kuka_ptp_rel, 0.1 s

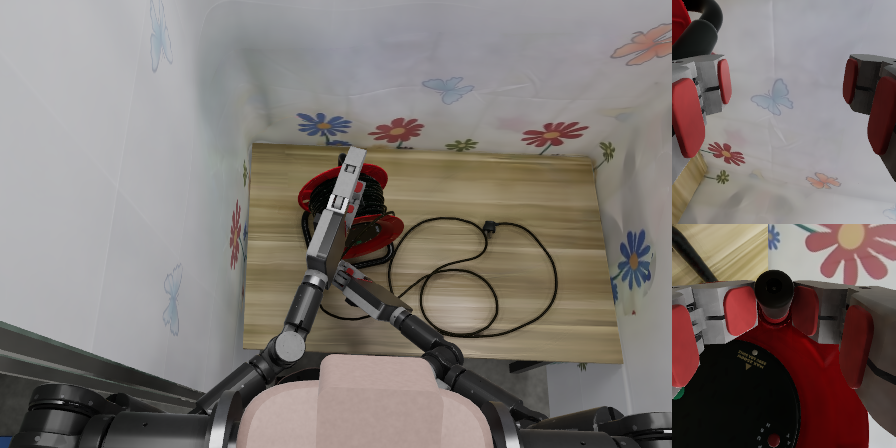R joints -100 115 -128 49 7 9 30, 449 85 160, 61 69 -39, -9 54 83, 21. L joints -73 -122 127 -67 136 28 160, 575 5 400, 95 -28 -15, 16 1 99, 102. Camera 33 43 1531, 35 0 -94, 4 -100 1

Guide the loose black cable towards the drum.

R: PTP_REL {A1 -0.48, A2 -2.45, A3 -2.98, A4 1.49, A5 1.93, A6 3.55, A7 4.93}
R: GRIP(20.5)
L: PTP_REL {A1 0.00, A2 0.00, A3 -0.01, A4 0.00, A5 0.00, A6 0.02, A7 0.07}
L: GRIP(106.0)
